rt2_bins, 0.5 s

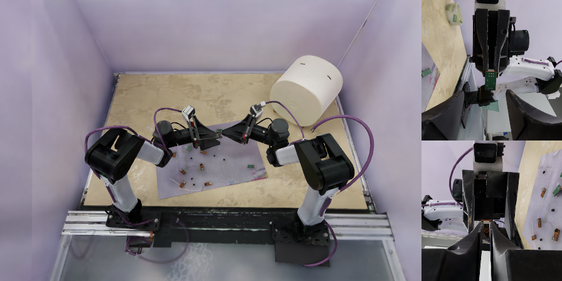R 310 -18 177, 31 95 3, 14 -2 -99, 7. L 285 15 167, 32 -95 2, -9 -2 100, 53. Camera -139 -23 915, 48 7 -87, 8 -100 -3

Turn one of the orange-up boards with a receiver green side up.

0 128 128 128 128 128 128 255 129 127 128 129 128 127 97
